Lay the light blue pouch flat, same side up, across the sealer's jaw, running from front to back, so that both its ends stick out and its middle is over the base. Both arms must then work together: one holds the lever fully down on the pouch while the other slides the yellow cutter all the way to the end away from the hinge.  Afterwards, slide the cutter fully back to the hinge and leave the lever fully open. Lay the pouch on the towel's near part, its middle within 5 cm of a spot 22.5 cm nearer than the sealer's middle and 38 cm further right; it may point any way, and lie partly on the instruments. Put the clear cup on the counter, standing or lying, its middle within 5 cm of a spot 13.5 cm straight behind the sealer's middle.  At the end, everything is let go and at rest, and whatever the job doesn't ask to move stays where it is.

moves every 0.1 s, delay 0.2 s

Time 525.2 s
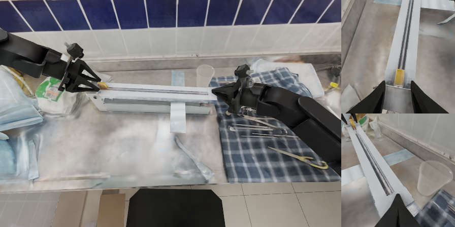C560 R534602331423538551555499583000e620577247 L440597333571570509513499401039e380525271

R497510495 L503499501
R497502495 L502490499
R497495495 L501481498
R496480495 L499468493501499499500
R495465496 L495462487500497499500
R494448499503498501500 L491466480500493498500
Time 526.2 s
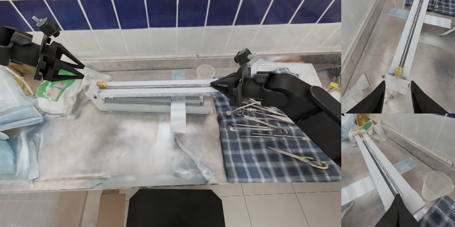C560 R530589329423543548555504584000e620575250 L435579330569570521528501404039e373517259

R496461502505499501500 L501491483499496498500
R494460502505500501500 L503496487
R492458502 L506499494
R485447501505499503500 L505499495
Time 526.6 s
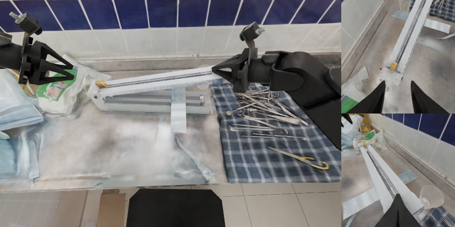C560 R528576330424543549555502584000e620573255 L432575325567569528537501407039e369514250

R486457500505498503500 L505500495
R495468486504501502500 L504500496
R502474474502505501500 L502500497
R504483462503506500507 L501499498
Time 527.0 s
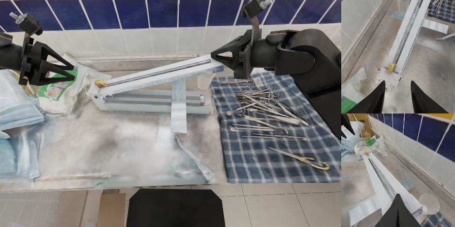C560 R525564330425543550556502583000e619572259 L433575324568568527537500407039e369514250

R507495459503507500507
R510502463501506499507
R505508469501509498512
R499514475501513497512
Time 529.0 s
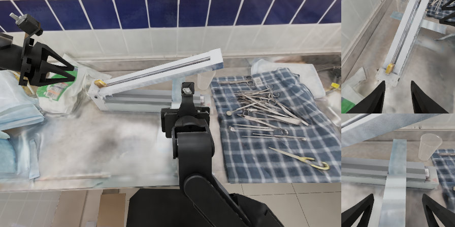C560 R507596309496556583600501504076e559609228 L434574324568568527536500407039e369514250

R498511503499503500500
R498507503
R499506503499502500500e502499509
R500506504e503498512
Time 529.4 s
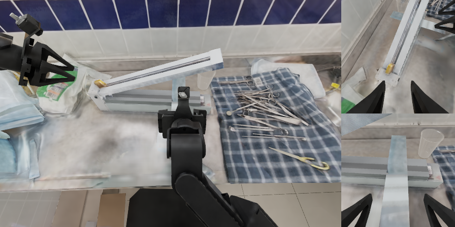C560 R507600310500556583600499500079e557609227 L434574324568568527536500407039e369514250

R498503506501501499500
R501502507
R502500506e505498510
R502497505e505498510
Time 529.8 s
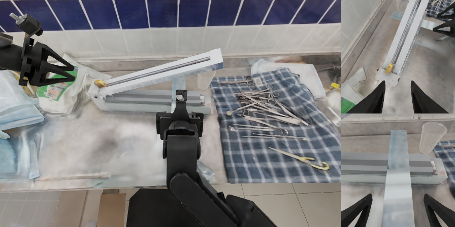C560 R506604310502557582600500498079e557609228 L434574324568568527536500407039e369514250

R501494506
R504497505
R504497505
R504497504
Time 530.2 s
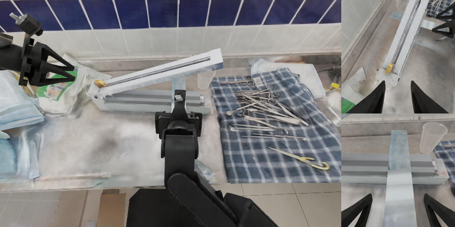C560 R505604310502557582600500497079e556609230 L434574324568568527536500407039e369514250

R504498503
R503499501
hold
R501498501
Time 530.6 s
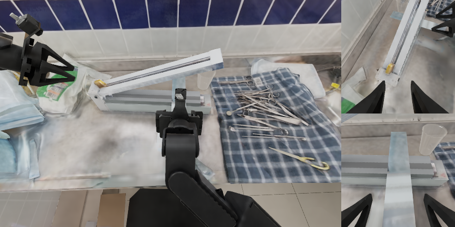C560 R505603311502556583600500497079e557609231 L434574324568568527536500407039e369514250

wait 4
R500501497
R500502494
R500504492
R499505491
R498509491499500500496e507499499
R498510493e508499502
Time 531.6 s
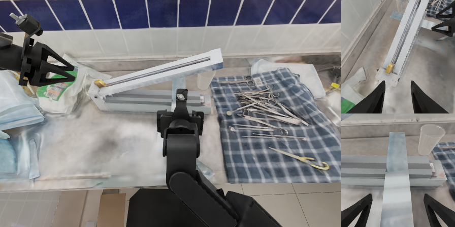C560 R506604311503556583600500497079e558609231 L434574324568568527536500407039e369514250

R497510496
R498509499500499499495
R497509499500499499495
R498510498
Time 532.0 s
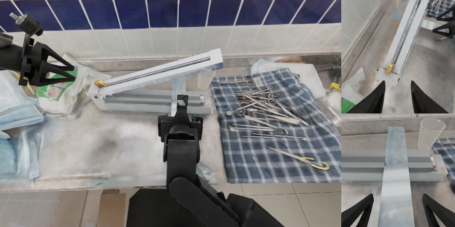C560 R506606309503556583600501496075e560609230 L434574324568568527536500407039e369514250

R498510498
R498507497499499499495e504499503
R498505497499499499495e503499503
R497502499500499499492
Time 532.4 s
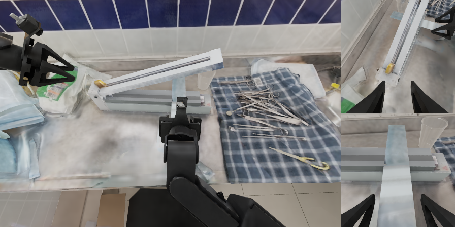C560 R506609309503555583600501496069e561609230 L434574324568568527536500407039e369514250

R498501499500500500492
R497501499499500500492
R497501498499499500492
R497500499500499500492
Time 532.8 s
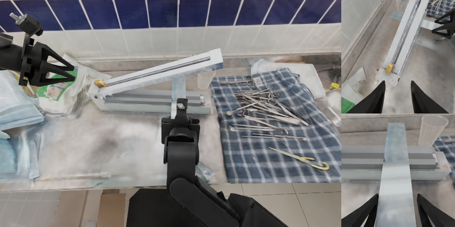C560 R506609309503556583600500496057e561609231 L434574324568568527536500407039e369514250

R498500499500500500492
R498500499500500500492
R498500499500500500495
R499500499500500500495
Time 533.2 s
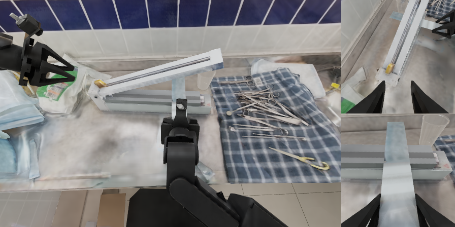C560 R506610309503556583600500496049e561609231 L434574324568568527536500407039e369514250

R500500499500500500506
hold
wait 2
R500488498
R500477497
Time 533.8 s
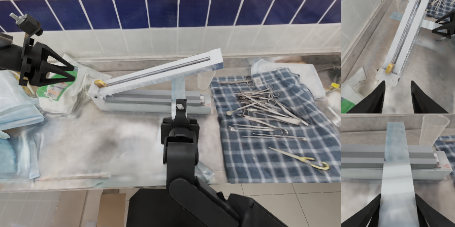C560 R506610309503556583600500497049e561609231 L434574324568568527536500407039e369514250

R506472495500494502500
R513468494502489504500
R527475494504485503500
R536486494504483500500
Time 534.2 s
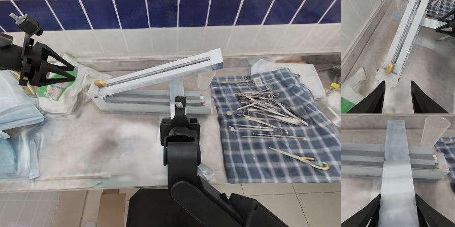C560 R506605306498559581600499503049e565608231 L434574324568568527536500407039e369514250

R537488493503482499500
R533486493503482501500
R533484494504482501500
R535487494503482500500
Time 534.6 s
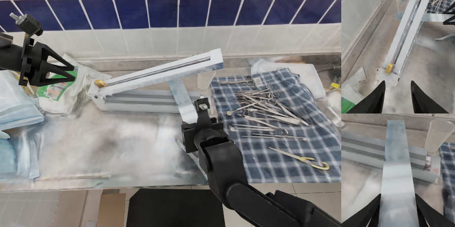C560 R516604302476559577596501529049e590601234 L434574324568568527536500407039e369514250

R538486497504483499500
R538486498504483499500
R537487497504483499500
R538488498504484498500e549438493
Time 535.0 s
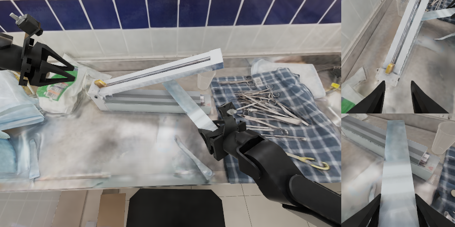C560 R527603298453558567583503555049e617584234 L434574324568568527536500407039e369514250

R539491497503484498500e541437492
R541495497503485498500
R546502497501487496500
R546503497500489496500
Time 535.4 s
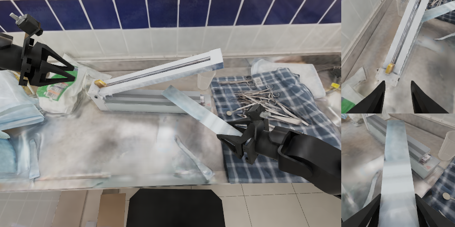C560 R538599293435554553564503577049e636560231 L434574324568568527536500407039e369514250

R534501501501493496500
R534501502502494496500
R533499497502492499500
R545503497501493496500
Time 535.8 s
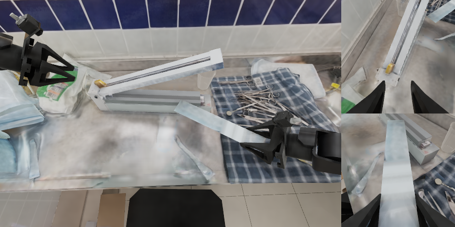C560 R551602289428556540550502587049e644541229 L434574324568568527536500407039e369514250

R533503501501497496500
R529502501501497496500
R529500493501492499500
R542504493501493496500
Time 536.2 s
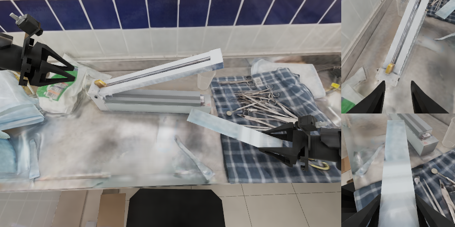C560 R562603286424556533541502591049e646530228 L434574324568568527536500407039e369514250

R534505499501497495500
R530504496500496496500
R530503490500492499500
R542505492500493496500
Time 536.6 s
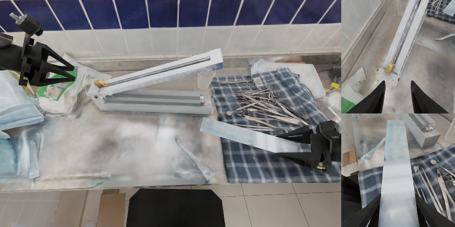C560 R573604283422557526532501595049e646523228 L434574324568568527536500407039e369514250

R532504497500497496500
R527507496500497497500
R528511491500493498500
R532514493500495497500
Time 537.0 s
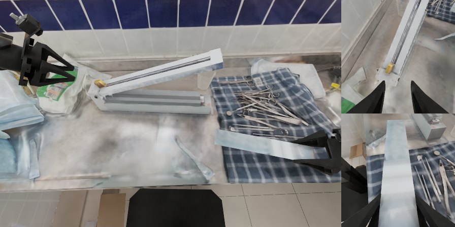C560 R584606279421558518522500598049e647520228 L434574324568568527536500407039e369514250

R519509498
R508512498
R503515496
R503519496
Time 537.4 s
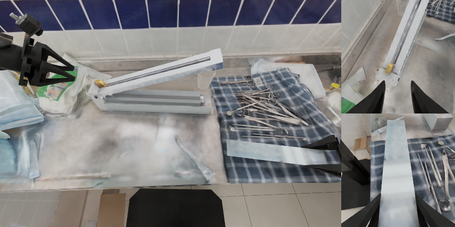C560 R594610277421560514516499599049e647520228 L434574324568568527536500407039e369514250

R499516496499499501500
R500513497
R500510498
R499509498
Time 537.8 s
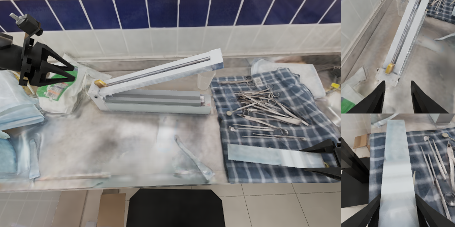C560 R596615276422561513516499599049e646523228 L434574324568568527536500407039e369514250

R498509497
R498509497499500500500
R498509497
R496505497
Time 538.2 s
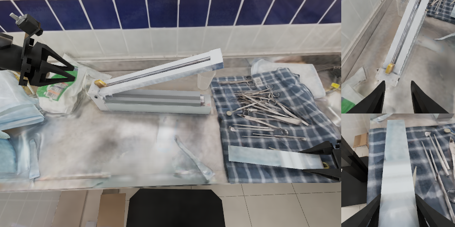C560 R597618276422561513516499599049e646526228 L434574324568568527536500407039e369514250

R496504497
R496502497
R496502498
R496502498
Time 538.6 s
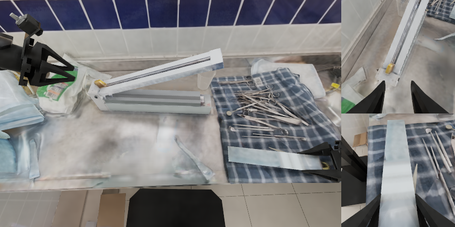C560 R597619275422562513516500599049e646527228 L434574324568568527536500407039e369514250

R496502498
R496501498
R498500499
hold
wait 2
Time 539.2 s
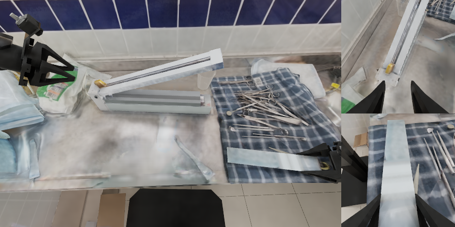C560 R597620275422561512516500599049e646527228 L434574324568568527536500407039e369514250

hold
R499499500500499500520
R500499500500499500520
R500499502501500500513
R500498502
hold
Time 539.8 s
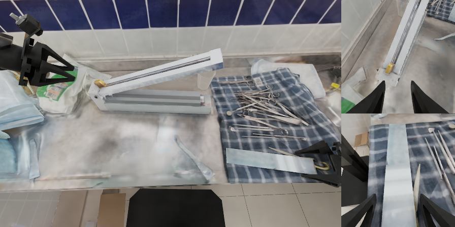C560 R597620275422561512515500599067e646528228 L434574324568568527536500407039e369514250

hold
hold
R500488501500500500505
R500477501500500500505
R497467516502502505506
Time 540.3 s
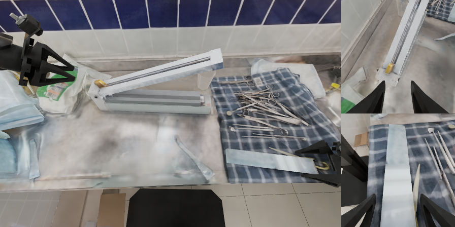C560 R596620275422561512515500599069e646527228 L434574324568568527536500407039e369514250

R499464531503503508500
R495472544505504510500
R495482546505505510500
R491489542504505512500
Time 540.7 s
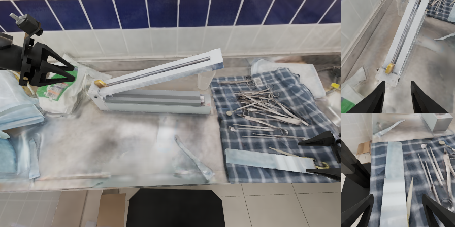C560 R594610280417555512516502599074e646525228 L434574324568568527536500407039e369514250

R491489542504505510500
R492489543503505507500
R490489541503504507500
R487492540503504505506
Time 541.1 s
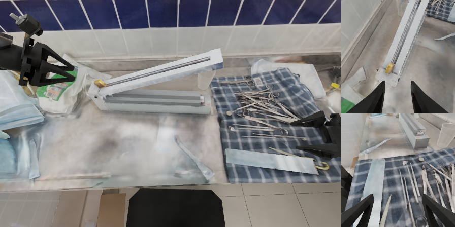C560 R590605294411542518520501598075e645535232 L434574324568568527536500407039e369514250

R485494538502503503506
R483493537502502503500
R482494538502502503505
R481496536501501503505
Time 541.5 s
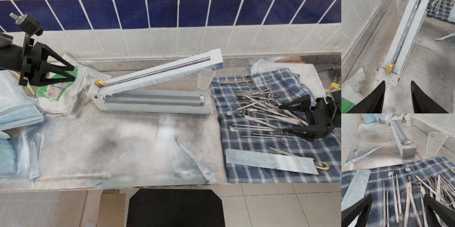C560 R583603307409536521522501597079e641544239 L434574324568568527536500407039e369514250

R480497535
R489499522
R489499521501502501505
R487500526500502500505
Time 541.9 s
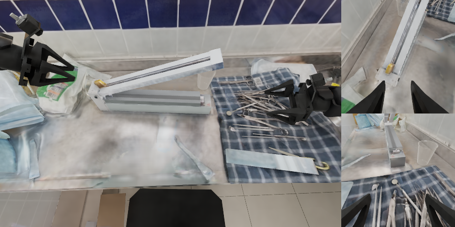C560 R575602320408533521523500597083e636551248 L433574324568568527536500407039e369514250

R478496534
R476496535500500503505
R479499533500500502505
R482500534
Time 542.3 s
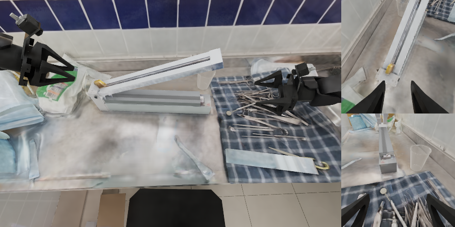C560 R569601330408533522523500597088e631554256 L434574324568568527536500407039e369514250

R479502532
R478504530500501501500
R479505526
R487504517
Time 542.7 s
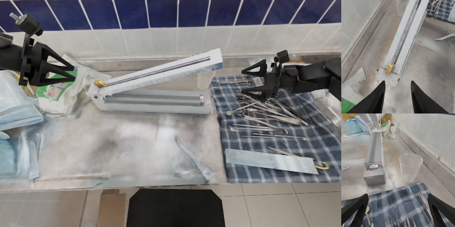C560 R560601342407530522523500597091e624557267 L434574324568568527536500407039e369514249

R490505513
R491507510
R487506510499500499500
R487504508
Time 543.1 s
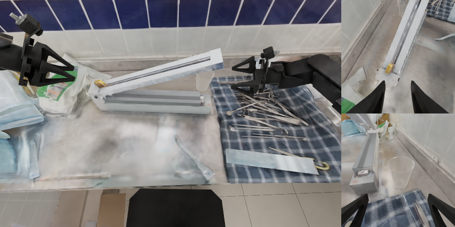C560 R554603348407530523524500597091e618559274 L434574324568568527536500407039e369514250

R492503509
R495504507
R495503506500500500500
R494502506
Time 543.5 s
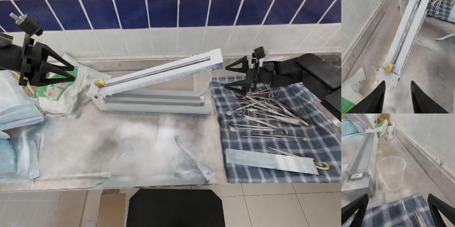C560 R549605350407530522523501597091e614560277 L434574324568568527536500407039e369514250

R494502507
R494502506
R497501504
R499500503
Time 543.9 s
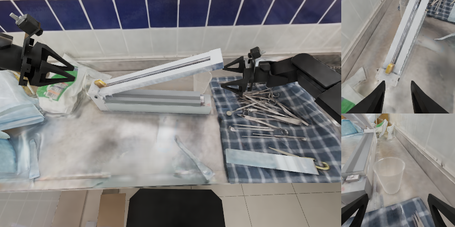C560 R547606352407529521523501597091e612560279 L434574324568568527536500407039e369514250

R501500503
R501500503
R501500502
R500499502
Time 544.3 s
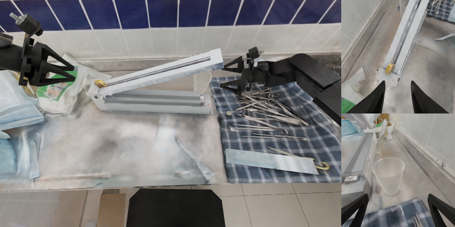C560 R546606352407529521523501597091e611561280 L434574324568568527536500407039e369514250

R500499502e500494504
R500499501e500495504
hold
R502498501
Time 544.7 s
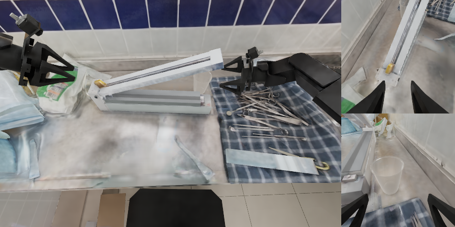C560 R546607353407530521522500597091e611560280 L434574324568568527536500407039e369514250

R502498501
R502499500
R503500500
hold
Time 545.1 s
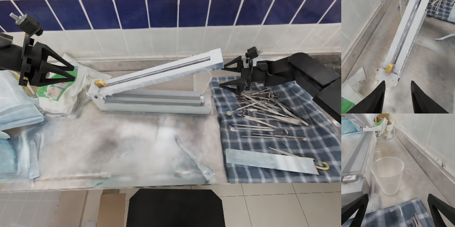C560 R546607353407530521522500597091e611559281 L434574324568568527536500407039e369514250

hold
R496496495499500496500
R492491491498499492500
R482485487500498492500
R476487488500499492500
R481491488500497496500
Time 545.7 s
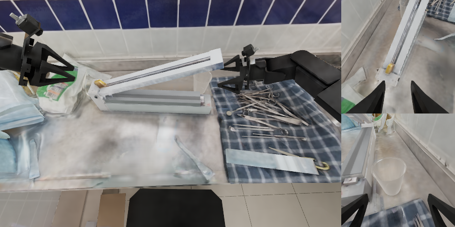C560 R544605352410539521523502597091e612559280 L434574324568568527536500407039e369514250

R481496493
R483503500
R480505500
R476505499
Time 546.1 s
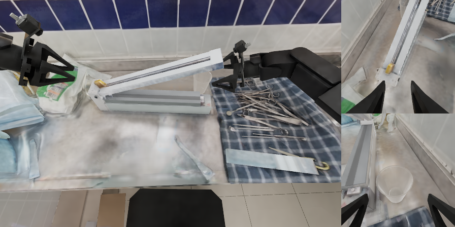C560 R538603351413544521523500597091e612560279 L434574324568568527536500407039e369514250

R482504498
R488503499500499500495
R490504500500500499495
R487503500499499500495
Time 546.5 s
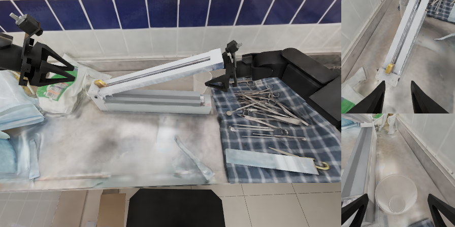C560 R532603351412543520522500597091e610562280 L434574324568568527536500407039e369514250

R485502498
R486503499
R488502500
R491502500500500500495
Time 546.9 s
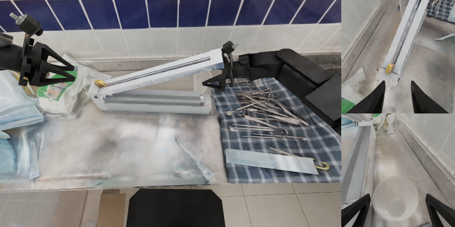C560 R530604352412544520523500597085e608562281 L434574324568568527536500407039e369514250

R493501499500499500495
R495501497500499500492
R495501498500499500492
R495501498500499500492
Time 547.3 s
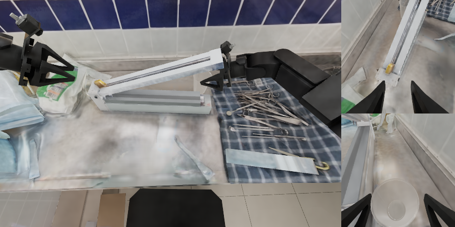C560 R528604352413544521523500597079e607563282 L434574324568568527536500407039e369514250

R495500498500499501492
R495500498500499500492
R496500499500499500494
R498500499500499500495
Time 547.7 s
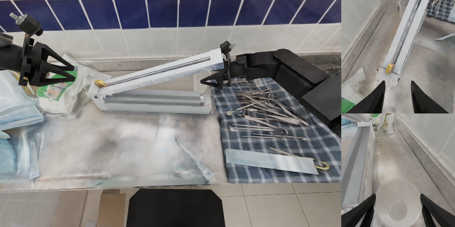C560 R528604352412544521523500597067e607563282 L434574324568568527536500407039e369514250

R499500499500500500495
R500500500500500500506
hold
hold
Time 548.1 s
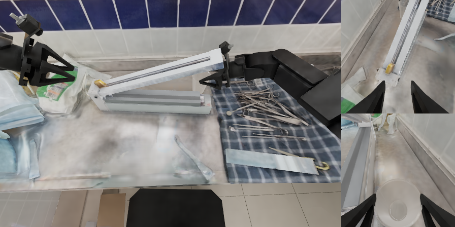C560 R527604352412543520522501597067e606563282 L434574324568568527536500407039e369514250

hold
R494496508
R487491515
R475488521501501501500
R470488521501501502500
R473491516
R473495513501501502500
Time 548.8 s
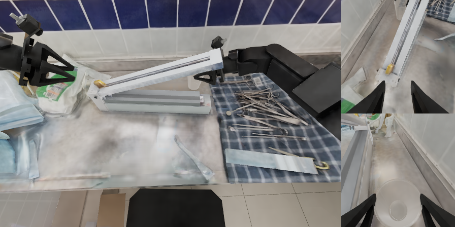C560 R520602357412543520522500597067e601562286 L434574324568568527536500407039e369514249

R471496512501502504500
R470498508501502503500
R467497508501501503500
R469496507501501503500
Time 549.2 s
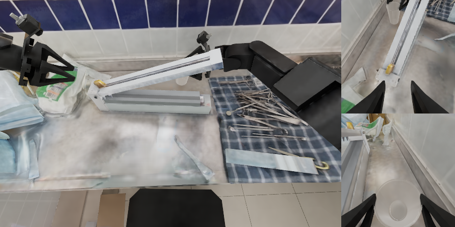C560 R508601361411539522524501597067e592563291 L434574324568568527536500407039e369514249

R472497509500502502500
R483496506
R488500506
R491504506501501500500
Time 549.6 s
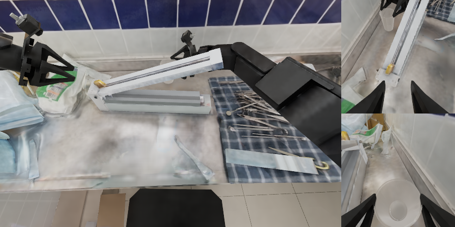C560 R496600363409535522525502597067e583565294 L434574324568568527536500407039e369514249

R488505504
R488504503
R492501505
R495500505501501500500
